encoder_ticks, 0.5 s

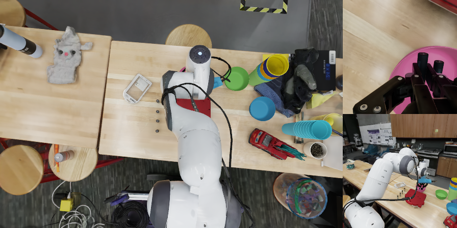R joints -10 37 3 -95 -5 133 -27, 675 -88 27, -2 -3 -100, -39 92 -2, 14. Camera 449 -3 963, 6 3 -100, -1 -100 -3
1936,2474,2085,963,1989,3557,1739,14

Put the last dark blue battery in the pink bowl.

1932,2488,2093,996,2007,3551,1725,0
